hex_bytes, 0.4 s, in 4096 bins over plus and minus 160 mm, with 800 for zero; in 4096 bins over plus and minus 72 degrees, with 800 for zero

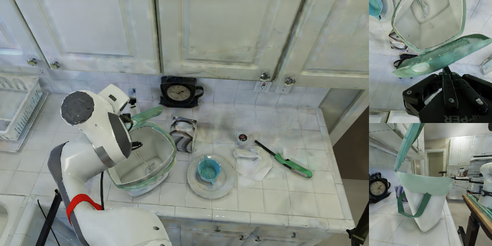R -226 718 520, -3 85 52, -100 2 -9, 0. Camera 1136, 0 81 58, 100 0 0

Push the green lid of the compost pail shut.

B0B6BD8AD8018567FCFFB
